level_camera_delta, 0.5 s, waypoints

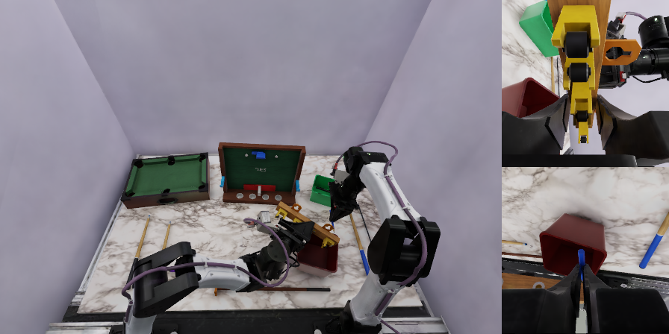R 284 679 408, -21 98 5, 97 21 -6, 6. L 183 659 362, 50 4 86, 24 -97 -10, 32. Camera 840, 1 73 68, 100 -1 0

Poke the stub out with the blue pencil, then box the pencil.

R508470508509527504494 L539519492503504506468
